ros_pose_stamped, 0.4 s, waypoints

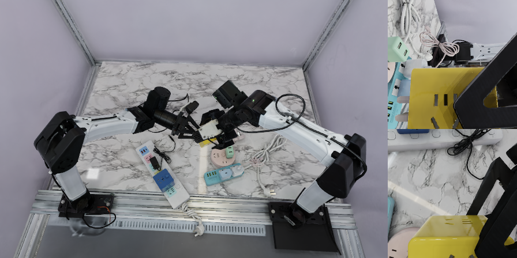R 221 -62 194, -4 51 -86, 85 47 25, 87. L 231 -22 187, -32 -92 -23, -19 -17 97, 58. Camera -114 -29 872, 47 3 -88, 4 -100 -1
right_pose: {position: {x: 0.2212, y: -0.0618, z: 0.1944}, orientation: {x: -0.462, y: -0.846, z: -0.224, w: 0.144}}
right_gripper: {position: 0.0874}
left_pose: {position: {x: 0.2313, y: -0.0216, z: 0.1872}, orientation: {x: 0.763, y: -0.177, z: -0.068, w: 0.618}}
left_gripper: {position: 0.0582}

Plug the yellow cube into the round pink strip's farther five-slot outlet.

right_pose: {position: {x: 0.2245, y: -0.0574, z: 0.1925}, orientation: {x: -0.462, y: -0.845, z: -0.225, w: 0.146}}
right_gripper: {position: 0.0871}
left_gripper: {position: 0.0175}
